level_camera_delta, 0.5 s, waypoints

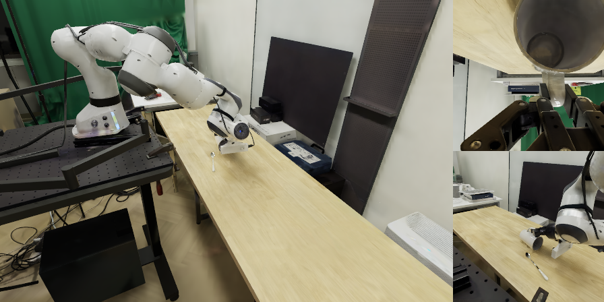R -15 578 1232, -22 43 88, -97 0 -24, 18. Camera 685, 0 49 87, 100 0 0

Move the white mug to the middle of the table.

R499499499499500500518
